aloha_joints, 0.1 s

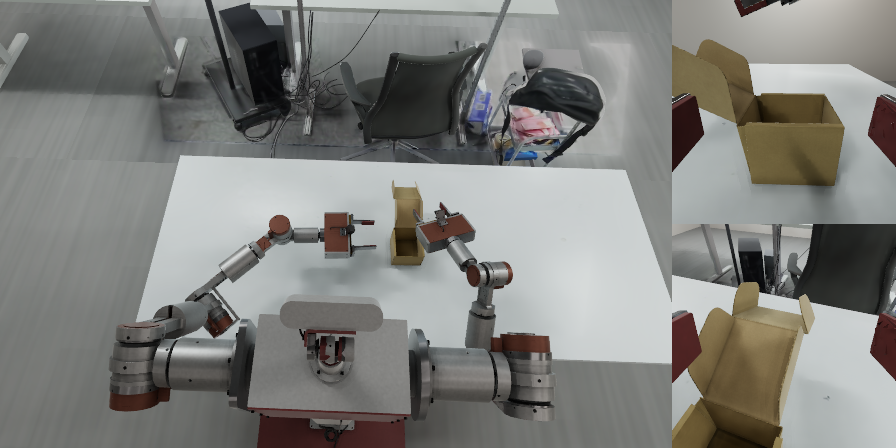R joints 105 -79 -84 -116 32 66 -17, 541 -290 205, 88 30 -37, 32 -95 1, 84. L joints -112 -93 137 -75 -101 41 87, 484 -112 128, 6 -100 -2, -100 -6 -1, 84. Camera -129 -10 1359, 47 1 -88, 4 -100 1
[-1.952, -1.616, 2.393, -1.301, -1.754, 0.710, 1.513, 0.99, 1.826, -1.383, -1.467, -2.025, 0.553, 1.144, -0.289, 1.00]

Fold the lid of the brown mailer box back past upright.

done
